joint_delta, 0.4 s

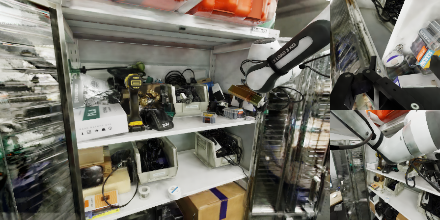R joints 9 10 -30 -111 -20 148 78, 652 -271 373, 36 -39 -85, 93 18 31, 79. Camera 158 451 541, 86 -46 -21, -47 -88 1

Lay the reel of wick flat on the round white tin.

R467488511463595550405501
